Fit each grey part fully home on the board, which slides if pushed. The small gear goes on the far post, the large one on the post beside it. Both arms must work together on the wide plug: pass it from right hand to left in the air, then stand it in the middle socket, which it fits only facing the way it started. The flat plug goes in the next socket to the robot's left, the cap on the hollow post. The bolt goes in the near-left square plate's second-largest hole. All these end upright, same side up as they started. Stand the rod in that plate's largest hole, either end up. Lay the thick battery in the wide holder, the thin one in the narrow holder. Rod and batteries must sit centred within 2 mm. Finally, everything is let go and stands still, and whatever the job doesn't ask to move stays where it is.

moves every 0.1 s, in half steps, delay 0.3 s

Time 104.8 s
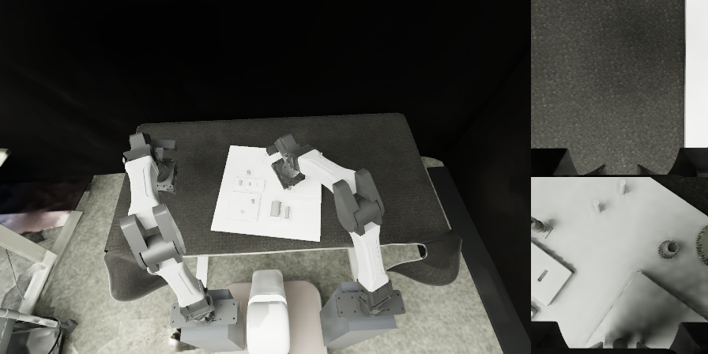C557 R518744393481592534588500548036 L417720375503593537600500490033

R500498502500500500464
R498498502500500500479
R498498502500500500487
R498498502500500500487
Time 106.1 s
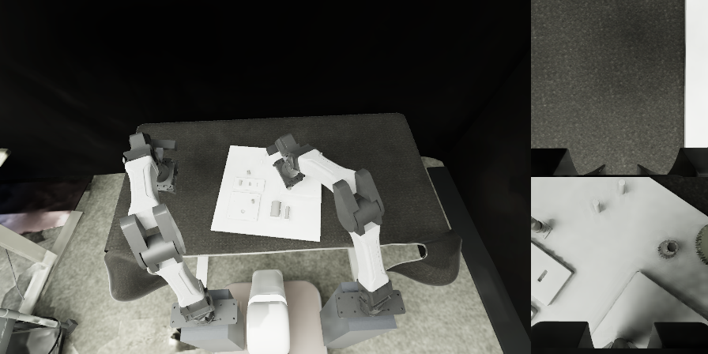C557 R518743393481592534588500548014 L417720375503593537600500490033

R403402468510474504490
R395426465510472504490
R406458460504474500490
R437486471500482498490
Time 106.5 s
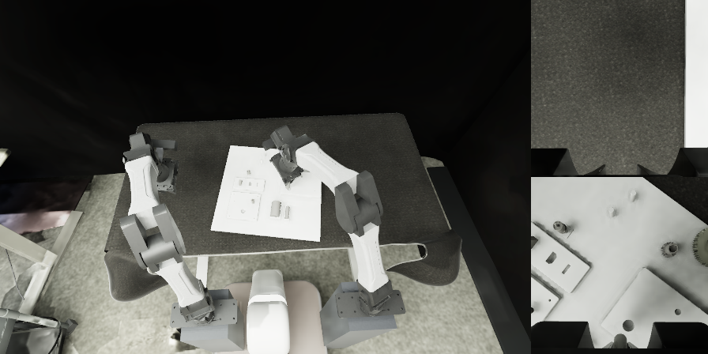C557 R511730390480593531584500554014 L417720375503593537600500490033

R439504473498482498490
R433506469498480496490
R418504460498476496490
R431498467500480498490
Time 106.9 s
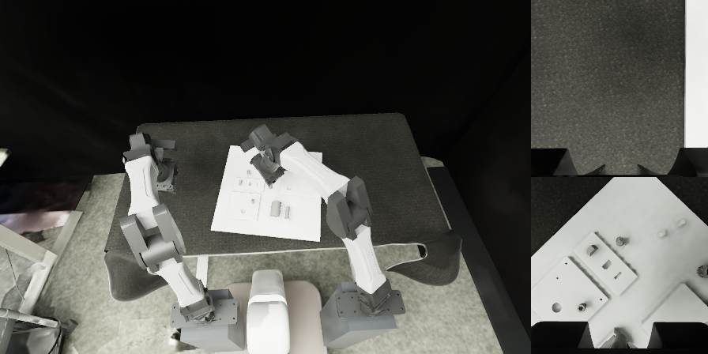C557 R500725384477593529578500562014 L417720375503593537600500490033

R433506467502480500490
R435514471500482500490
R431520469500482498490
R441518469500484498490
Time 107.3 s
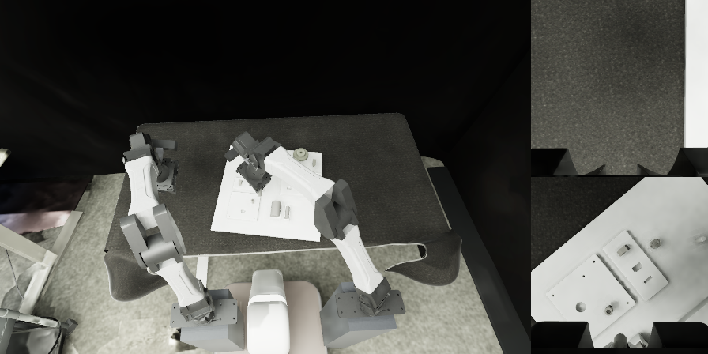C557 R490727378477595523572500569014 L417720375503593537600500490033

R453522474500486500490
R463518482502490502490
R466518488502492502490
R466516488502492502490
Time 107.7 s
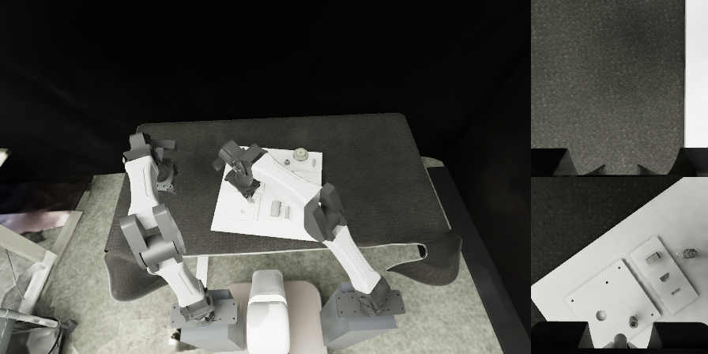C557 R481732374477595520567500574014 L417720375503593537600500490033

R469516487502492502490
R472508489502494502490
R476506491504494504490
R478508493504496504490
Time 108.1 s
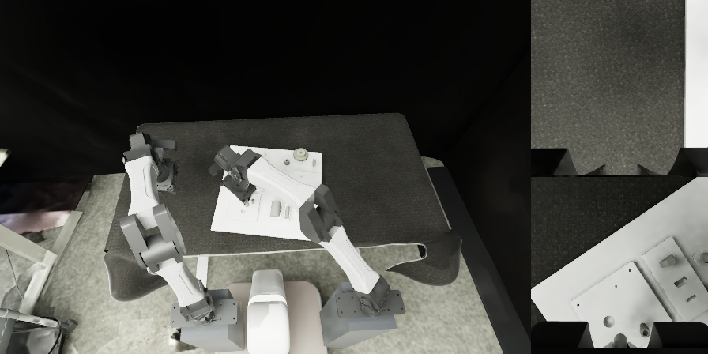C557 R479736373478596519565500576014 L417720375503593537600500490033

R482514491
R491520486
R493522482
R493516484
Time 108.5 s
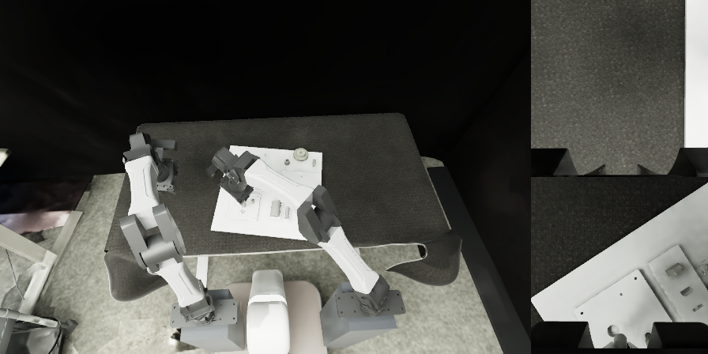C557 R476737373476595520564500576014 L417720375503593537600500490033

R493512484
R493508484
R493508484
R493508484
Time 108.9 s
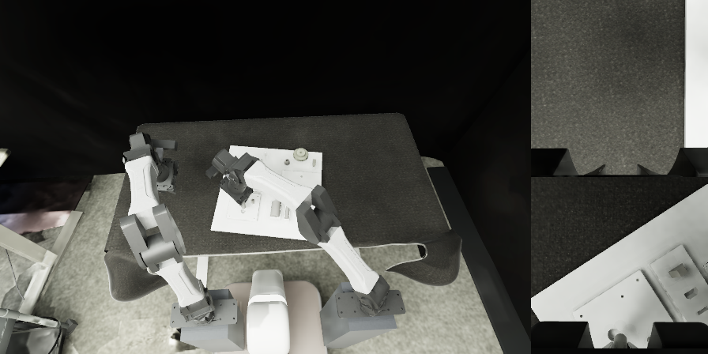C557 R476738373476595520564500577014 L417720375503593537600500490033

R493508486
R495504488
R496500494
hold
hold
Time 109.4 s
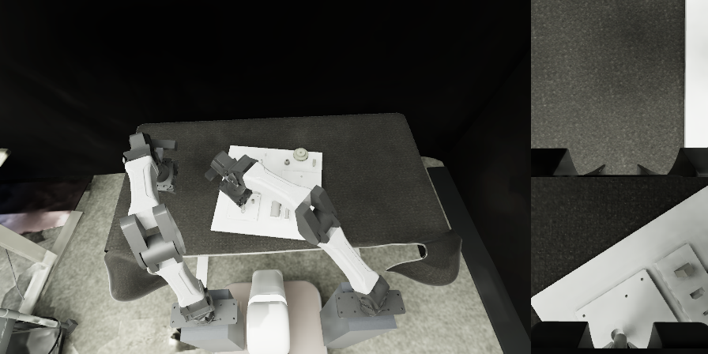C557 R475740371476595519563500578014 L417720375503593537600500490033

R500494502
R500494502
R500494502
R500494502
